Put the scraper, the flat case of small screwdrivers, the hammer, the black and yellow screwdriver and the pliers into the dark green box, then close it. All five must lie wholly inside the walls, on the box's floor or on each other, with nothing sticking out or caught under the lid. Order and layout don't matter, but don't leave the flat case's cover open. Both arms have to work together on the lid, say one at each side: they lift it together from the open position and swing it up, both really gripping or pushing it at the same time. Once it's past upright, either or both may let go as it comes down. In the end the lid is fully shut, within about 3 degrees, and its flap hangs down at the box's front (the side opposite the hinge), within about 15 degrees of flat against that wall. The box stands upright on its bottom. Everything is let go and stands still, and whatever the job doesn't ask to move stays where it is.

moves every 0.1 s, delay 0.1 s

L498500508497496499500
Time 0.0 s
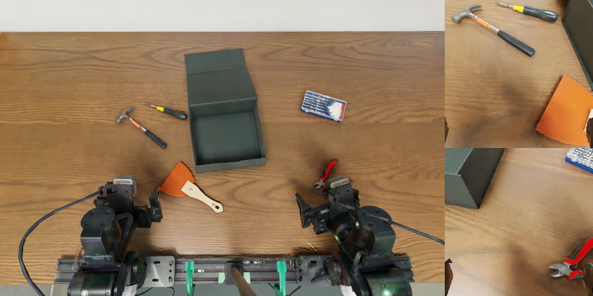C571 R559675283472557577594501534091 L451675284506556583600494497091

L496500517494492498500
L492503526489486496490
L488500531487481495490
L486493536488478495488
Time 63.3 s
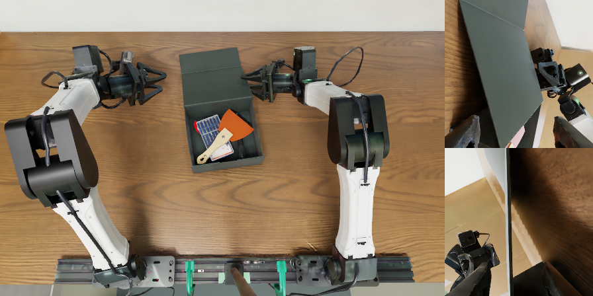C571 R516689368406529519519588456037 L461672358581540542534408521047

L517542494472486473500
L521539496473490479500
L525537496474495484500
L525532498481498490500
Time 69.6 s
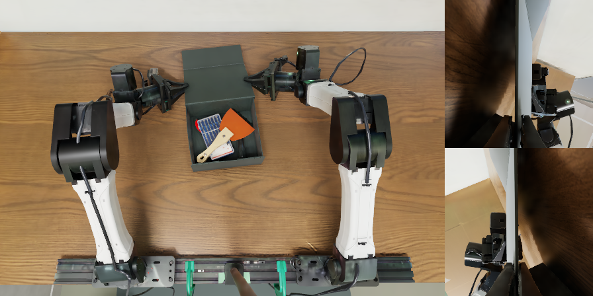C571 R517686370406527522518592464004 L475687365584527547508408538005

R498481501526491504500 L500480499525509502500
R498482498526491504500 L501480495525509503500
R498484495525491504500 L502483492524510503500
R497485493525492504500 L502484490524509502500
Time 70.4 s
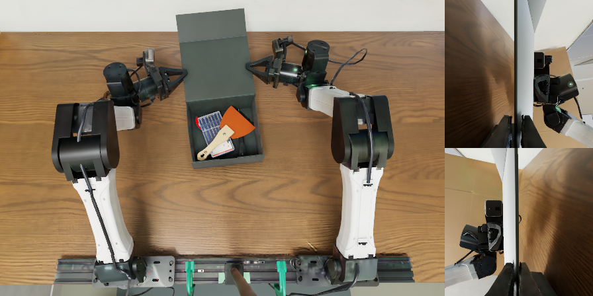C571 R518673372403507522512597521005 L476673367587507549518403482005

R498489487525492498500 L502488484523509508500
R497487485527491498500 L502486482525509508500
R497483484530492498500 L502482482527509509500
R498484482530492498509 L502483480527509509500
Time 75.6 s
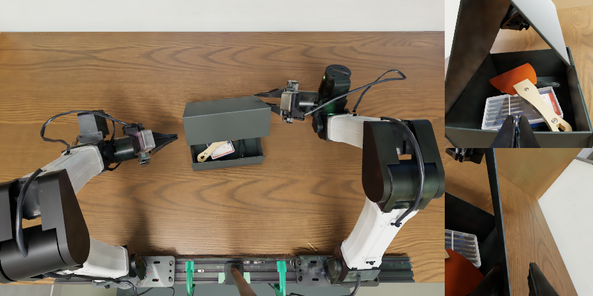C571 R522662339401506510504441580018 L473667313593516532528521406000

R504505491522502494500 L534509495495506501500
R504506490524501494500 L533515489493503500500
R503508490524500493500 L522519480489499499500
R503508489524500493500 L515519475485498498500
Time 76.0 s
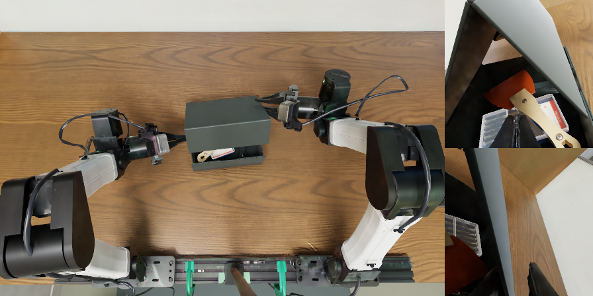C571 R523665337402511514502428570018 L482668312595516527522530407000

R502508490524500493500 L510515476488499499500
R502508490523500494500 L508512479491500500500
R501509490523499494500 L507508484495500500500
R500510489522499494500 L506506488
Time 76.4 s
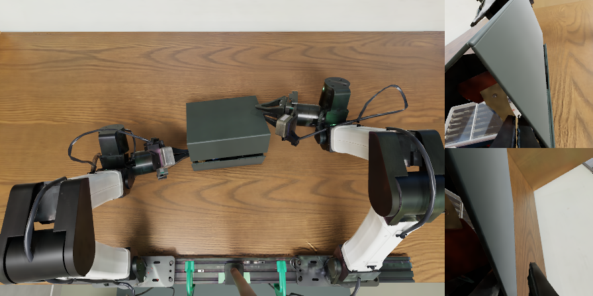C571 R523668334403515518497415553018 L484673304595517527524521405000

R500510490522499494500 L506505491
R499509490520499494500 L505504493
R509507493515498496500 L505503494
R520504496511498497500 L505502495
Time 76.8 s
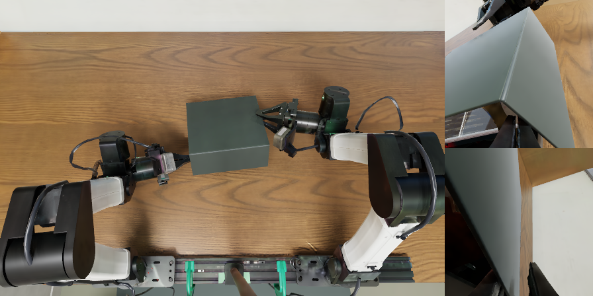C571 R524672332404517522491407535018 L484674302594518528524520405000

R529500499507498500500 L499499494
R533495501508498502500 L492497493
R525485501509498503509 L482494495504498500500
R517479499510498504509 L474488503512496501500
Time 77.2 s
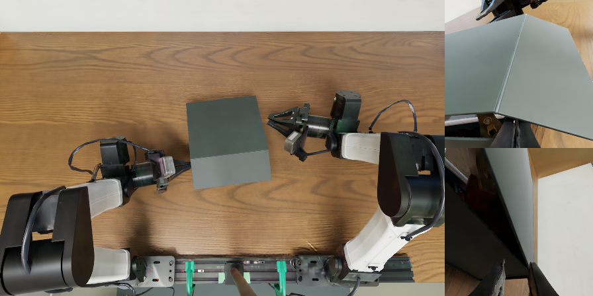C571 R534675331406520526490407535020 L483677297594520527526508404000

R508480498508497504505 L481487506513497501500
R505481496505497504513 L484485507514498502520
R504485495502497503513 L485485505510497501520
R504485494501498503506 L484485505509497501512
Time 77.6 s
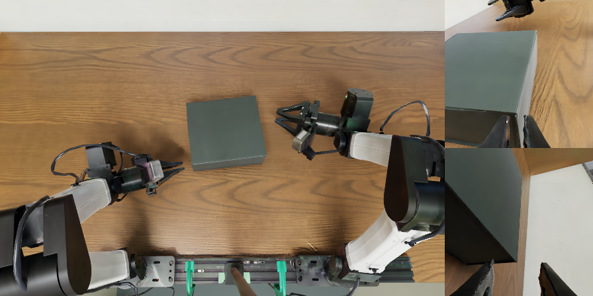C571 R538671332406518528491405530036 L477675296592520533532511406014

R504481496502498503506 L485478505509497501526
R503478496502498503506 L485471506510497502526
R501483496501497503500 L489475508511498502512
R500488497502497503500 L494484509510500502500
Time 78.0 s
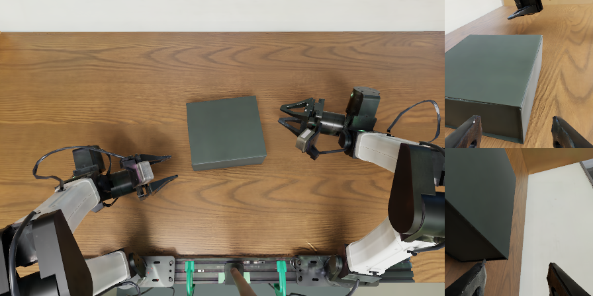C571 R539667332406518529491405530044 L472670295590520539537513408045

R500493498502497503500 L497492507506501500500
R500493499502497503500 L498493506504501500500
R500493499501497503500 L498494507504501500500
R500493499501497503500 L498494507
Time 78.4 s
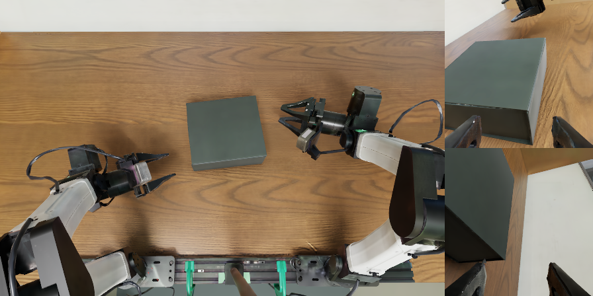C571 R539666331406518529491405529044 L471668296590519540536518409045

R500494499501497503500 L499496505
R500495500501498502500 L500499502
R500497501
hold
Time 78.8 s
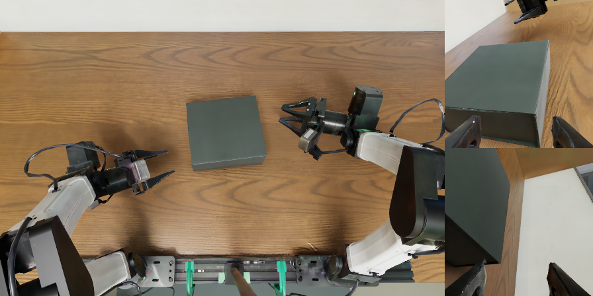C571 R539664331405515527493404528044 L471666297590518540536521409045

hold
hold
R500502501
R500502501
R501502501
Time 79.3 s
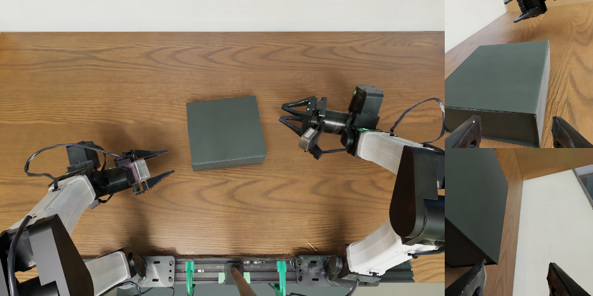C571 R539664331405515527493404527044 L471667297590518540536520409045

R500502501
R500502500
R500503500
R500502500
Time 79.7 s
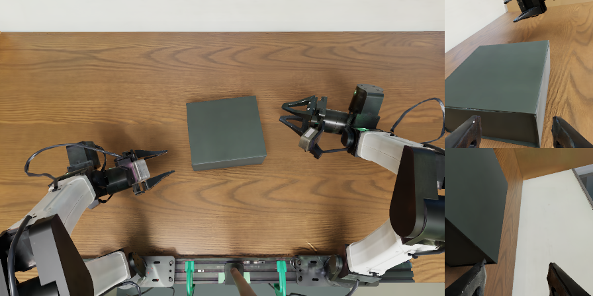C571 R539663331405515527493404527044 L471667297590518540536520409045

R500503500
R500503500
R500502500
R500502500
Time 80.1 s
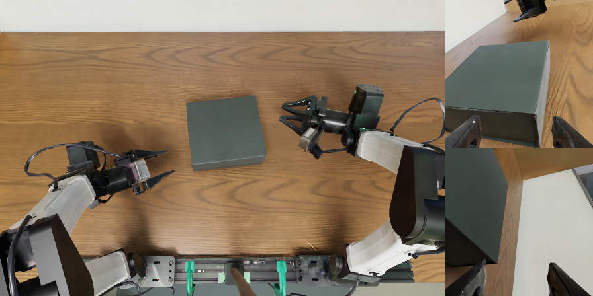C571 R539664331405515527493404528044 L471667297590518540536520409045

hold
hold
hold
hold
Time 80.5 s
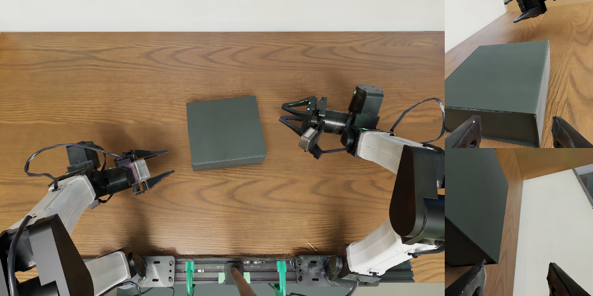C571 R539664331405515527493404528044 L471667297590518540536520409045

hold
hold
hold
hold
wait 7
done
